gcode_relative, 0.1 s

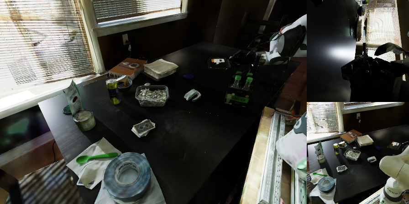R 407 -638 119, 93 35 -11, 9 9 99, 3. Camera 205 496 530, 49 -63 -60, -80 -60 -3

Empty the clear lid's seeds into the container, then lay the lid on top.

G91 G1 X13.0 Y6.8 Z0.0 A-0.1 B0.1 C0.8 S0.0
